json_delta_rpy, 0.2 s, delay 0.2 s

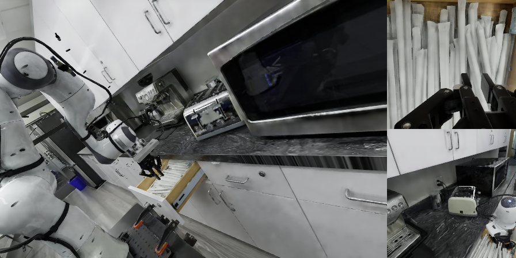R 359 214 -35, 3 -7 -100, -100 -8 -2, 18. Camera 130 -686 371, 50 81 -32, 62 -58 -53

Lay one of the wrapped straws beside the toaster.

{"arm": {"position": {"x": 0.9, "y": -0.3, "z": -6.8}, "rotation": {"roll": 0.2, "pitch": 0.6, "yaw": 0.2}, "grip": 0.22}}
